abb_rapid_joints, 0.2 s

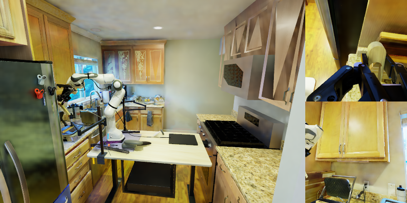R joints 20 -34 -1 -133 46 111 91, 362 294 463, 0 71 -70, 100 6 6, 25. Camera -694 1546 772, 12 -97 -20, -99 -12 0
MoveAbsJ [20.3,-33.7,-0.8,-133.2,45.5,110.9,91.3], vmax, fine, tool0;
g_MoveTo 25.2;

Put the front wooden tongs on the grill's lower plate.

MoveAbsJ [18.5,-32.4,0.6,-134.6,40.5,111.6,91.0], vmax, fine, tool0;
g_MoveTo 0.0;
